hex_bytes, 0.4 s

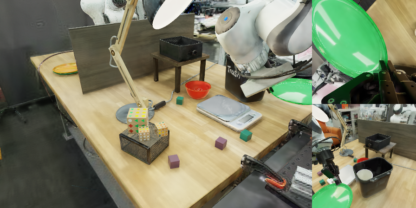R 383 318 652, 63 71 33, -78 59 22, 5. Camera 433, -1 49 87, 100 2 0

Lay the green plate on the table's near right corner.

76469F9DC81083983BFFF
